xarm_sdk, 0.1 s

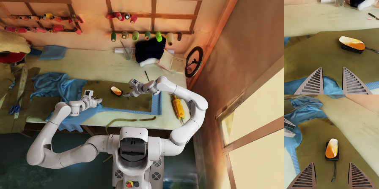R 488 110 155, 34 61 -72, 87 -49 0, 83. L 420 345 120, 63 -12 -76, -19 -98 0, 48. Camera -188 -49 1220, 52 3 -85, 6 -100 0
right.set_servo_cartesian([488.2, 109.7, 155.0, 179.7, -44.0, 61.1])
right.set_gripper_position(589)
left.set_servo_cartesian([419.5, 345.5, 120.1, 179.7, -40.3, -10.6])
left.set_gripper_position(336)

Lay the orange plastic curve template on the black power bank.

right.set_servo_cartesian([488.0, 109.7, 155.2, 179.7, -43.9, 61.2])
right.set_gripper_position(600)
left.set_servo_cartesian([419.4, 345.4, 120.0, 179.7, -40.2, -10.6])
left.set_gripper_position(348)
